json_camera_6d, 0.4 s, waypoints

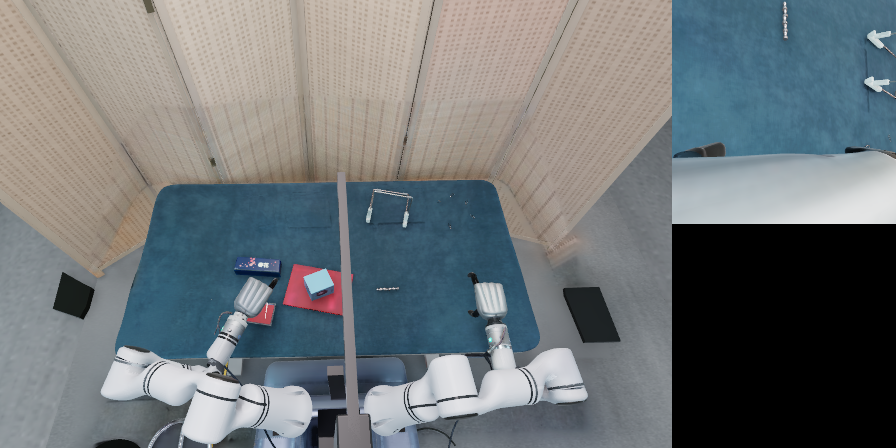R 425 222 1219, -41 5 91, -3 -100 5, 104, tips -23 69 135, -34 161 135, -34 87 88, -48 86 75, -63 84 62. L -229 229 1228, 17 24 96, 56 -82 11, 105, tips 13 72 134, 26 168 135, 35 91 91, 42 91 65, 60 93 55. Camera 1300, 1 -52 -85
{"right": {"position": [0.425, 0.222, 1.219], "rotation": [-0.910, 0.004, -0.414, -0.025, -0.999, 0.046], "gripper": 0.104, "thumb": [-0.023, 0.069, 0.135], "index": [-0.034, 0.161, 0.135], "middle": [-0.034, 0.087, 0.088], "ring": [-0.048, 0.086, 0.075], "little": [-0.063, 0.084, 0.062]}, "left": {"position": [-0.229, 0.229, 1.228], "rotation": [-0.809, -0.520, 0.273, 0.562, -0.820, 0.106], "gripper": 0.105, "thumb": [0.013, 0.072, 0.134], "index": [0.026, 0.168, 0.135], "middle": [0.035, 0.091, 0.091], "ring": [0.042, 0.091, 0.065], "little": [0.060, 0.093, 0.055]}}

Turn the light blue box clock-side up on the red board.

{"right": {"position": [0.425, 0.222, 1.219], "rotation": [-0.910, 0.004, -0.414, -0.025, -0.999, 0.046], "gripper": 0.104, "thumb": [-0.023, 0.069, 0.135], "index": [-0.034, 0.161, 0.135], "middle": [-0.034, 0.087, 0.088], "ring": [-0.048, 0.086, 0.075], "little": [-0.063, 0.084, 0.062]}, "left": {"position": [-0.169, 0.218, 1.248], "rotation": [-0.711, -0.676, 0.192, 0.701, -0.705, 0.113], "gripper": 0.105, "thumb": [0.013, 0.072, 0.134], "index": [0.026, 0.168, 0.135], "middle": [0.035, 0.091, 0.091], "ring": [0.042, 0.091, 0.065], "little": [0.060, 0.093, 0.055]}}
